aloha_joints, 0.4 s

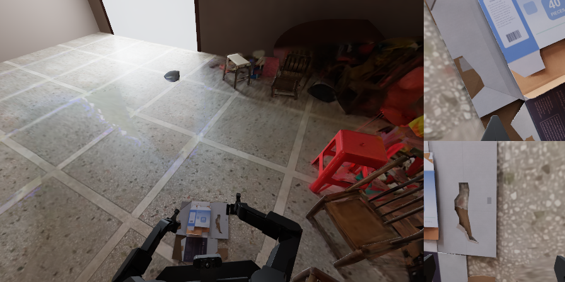R joints -53 36 80 -86 -96 -51 41, 483 -184 217, 25 14 -96, -11 -98 -17, 95. L joints 22 -32 -40 74 43 -10 -52, 449 216 141, 32 -30 -90, -51 -85 10, 0. Camera -48 -16 1464, 70 -3 -71, -5 -100 -1
[0.389, -0.556, -0.697, 1.293, 0.755, -0.169, -0.904, 0.00, -0.920, 0.621, 1.389, -1.502, -1.668, -0.884, 0.711, 0.95]

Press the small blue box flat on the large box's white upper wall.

[0.391, -0.760, -0.643, 1.401, 0.908, -0.253, -0.941, 0.00, -0.920, 0.621, 1.389, -1.502, -1.668, -0.884, 0.711, 0.96]
